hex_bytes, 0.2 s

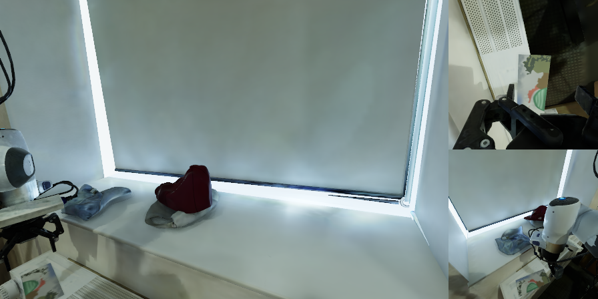R -530 381 513, 1 100 -2, -67 -1 -74, 87. Camera 339, -1 21 98, 100 5 0

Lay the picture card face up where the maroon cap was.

813820945800800800000
